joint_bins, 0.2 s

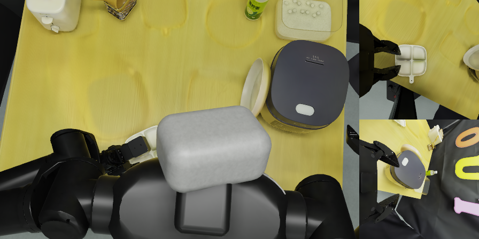R joints 33 -8 -60 -139 -1 42 78, 261 -450 282, 74 30 -60, 38 -92 0, 92. L joints 37 68 -19 -154 38 65 12, 110 187 89, 16 -27 -95, -86 -50 0, 36. Camera 60 37 1268, 16 1 -99, 8 -100 0

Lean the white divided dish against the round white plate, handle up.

128 128 128 128 128 128 128 255 128 128 128 128 128 128 128 101
